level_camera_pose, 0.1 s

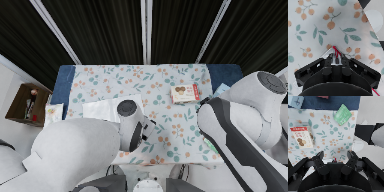R 215 642 153, -20 98 -4, 0 -4 -100, 78. L -40 838 153, 10 99 -6, -53 0 -85, 25. Camera 864, -3 92 39, 100 3 0
R554661288480598496500496400078 L490710288510599494447500415025

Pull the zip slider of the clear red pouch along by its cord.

L488710290519597488447499415025
